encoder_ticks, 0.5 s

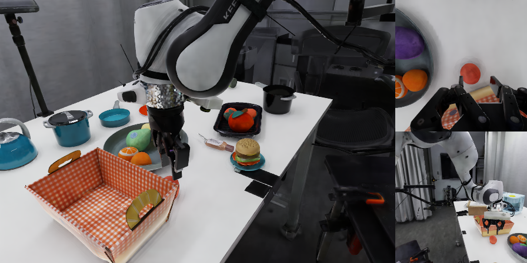R joints -17 29 9 -116 -8 146 -41, 596 -84 82, 0 0 -100, -63 77 0, 54. Camera 464 398 458, 12 -86 -49, -99 -13 -3
1854,2380,2151,730,1957,3704,1578,54

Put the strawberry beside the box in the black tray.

1857,2397,2151,748,1955,3706,1586,54
